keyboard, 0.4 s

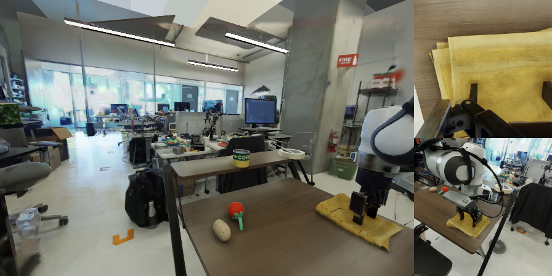R 507 323 433, 2 100 -1, -92 1 -38, 76. Camera 340, 1 18 98, 100 -3 0

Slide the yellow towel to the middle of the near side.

> a22 f4 w44 x1
